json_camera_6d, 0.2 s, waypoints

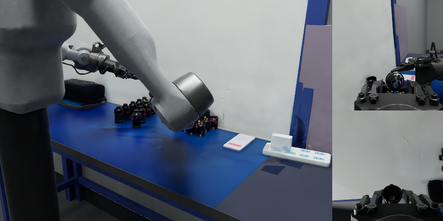R -64 -126 1270, -35 -47 81, -19 88 43, 40. L -84 -135 1276, 93 30 -19, -30 36 -88, 51. Camera 475, 0 -95 -31
{"right": {"position": [-0.064, -0.126, 1.270], "rotation": [0.916, 0.002, 0.402, -0.192, 0.880, 0.433], "gripper": 0.040}, "left": {"position": [-0.084, -0.135, 1.276], "rotation": [0.196, -0.881, -0.430, -0.302, 0.363, -0.881], "gripper": 0.051}}

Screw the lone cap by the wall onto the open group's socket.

{"right": {"position": [-0.063, -0.126, 1.270], "rotation": [0.917, 0.005, 0.400, -0.194, 0.880, 0.434], "gripper": 0.028}, "left": {"position": [-0.078, -0.133, 1.276], "rotation": [0.196, -0.881, -0.431, -0.303, 0.363, -0.881], "gripper": 0.050}}
